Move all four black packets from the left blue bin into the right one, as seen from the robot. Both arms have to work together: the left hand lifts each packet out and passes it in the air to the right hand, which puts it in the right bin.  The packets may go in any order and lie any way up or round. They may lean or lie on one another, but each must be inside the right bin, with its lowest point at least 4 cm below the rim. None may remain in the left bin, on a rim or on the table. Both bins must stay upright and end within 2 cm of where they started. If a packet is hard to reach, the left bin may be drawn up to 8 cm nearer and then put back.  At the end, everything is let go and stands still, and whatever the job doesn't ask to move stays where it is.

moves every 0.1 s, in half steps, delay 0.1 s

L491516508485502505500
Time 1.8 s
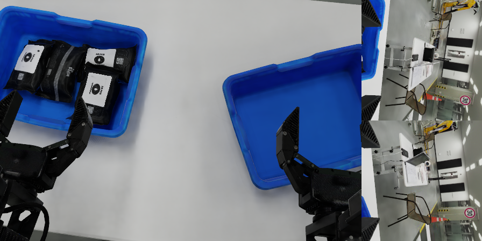C573 R554659307511515598599512487103e549628161 L450666316519519596598485484103e426630175

L484530513471504509500
L475520522470504513500e434502541
L476520524470502513500e426502557
L480518526470506515500
L482518527470506513500
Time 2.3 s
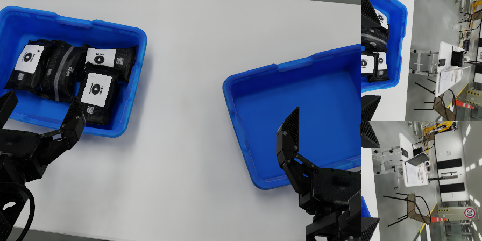C573 R554659307511515598599512487103e549628161 L446676318518547586598489486103e417630183

L477516532470504513500
L477514532469504511500e473500596
L477514534469504511500e476496601
L473518533470504515500
L481516534473504511500
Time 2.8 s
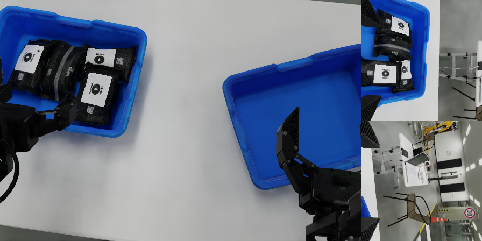C573 R554659307511515598599512487103e549628161 L440685322515574566599495484103e411631203

L485512531479504508500
L486508525483502507500
L495502517490500504500
L496500515492500503500
L497508509488502504500e488482540
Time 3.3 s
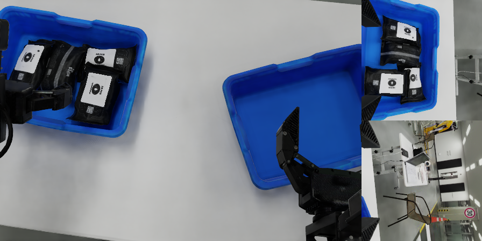C573 R554659307511515598599512487103e549628161 L437689326511585552598498483103e412628220

L496508511488502504500e485480545
L484506513489502506500
L490506512488502504500
L494504513490502504500
L497500509
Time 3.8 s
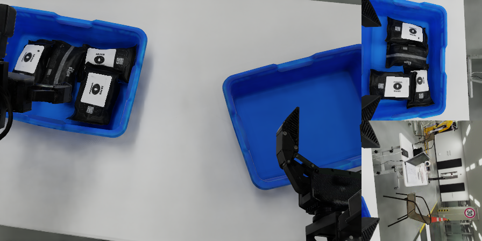C573 R554659307511515598599512487103e549628161 L435692327509590542598499481103e411625228

L499496506
hold
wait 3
L498530500
L498560498
L496560490
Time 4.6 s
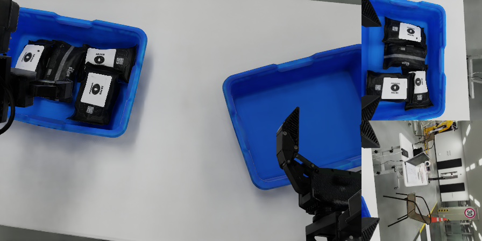C573 R554659307511515598599512487103e549628161 L435695329508590542598500481103e412624231

L496562488
L497568496
L498558490
L499558492
L502566498
